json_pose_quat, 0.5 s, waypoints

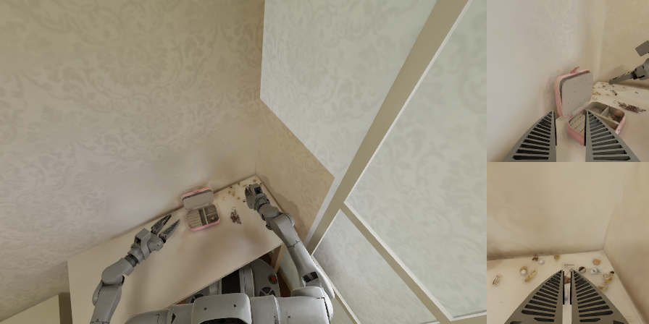R 656 -127 48, 79 22 -57, 27 -96 0, 10. L 481 254 112, 79 -56 -24, -57 -82 0, 46. Camera -80 -51 1214, 63 -4 -78, -8 -100 -1
{"right": {"position": [0.656, -0.127, 0.048], "rotation": [0.063, -0.876, -0.122, -0.462], "gripper": 0.010}, "left": {"position": [0.481, 0.254, 0.112], "rotation": [0.186, 0.752, -0.237, 0.586], "gripper": 0.046}}

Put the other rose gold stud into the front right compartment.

{"right": {"position": [0.523, 0.023, 0.067], "rotation": [0.046, -0.871, -0.090, -0.481], "gripper": 0.007}, "left": {"rotation": [0.186, 0.752, -0.236, 0.586], "gripper": 0.048}}
